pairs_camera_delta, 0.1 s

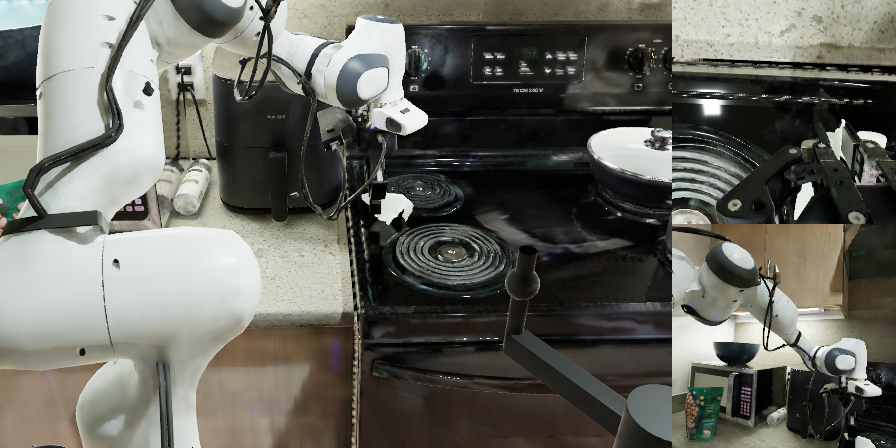R 72 -35 1270, 0 86 51, -8 -50 86, 17. Camera 697, 0 -86 -51

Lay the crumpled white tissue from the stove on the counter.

position x=-4 y=-8 z=-8 rotation rx=-0.5 ry=-0.2 rz=-0.1 grip=-17
